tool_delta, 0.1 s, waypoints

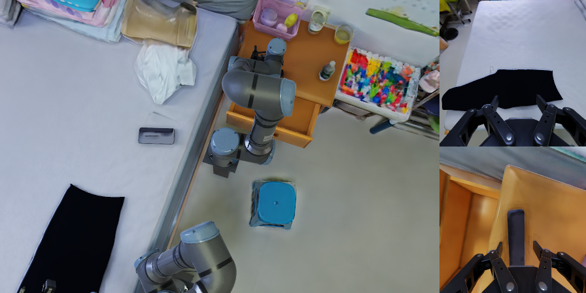R 239 1718 767, 0 100 8, 5 -8 100, 72. L -587 1302 -217, -45 88 16, 34 0 94, 88. Camera 1718, 0 98 22, 100 0 0

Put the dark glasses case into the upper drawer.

R501498506500500499501
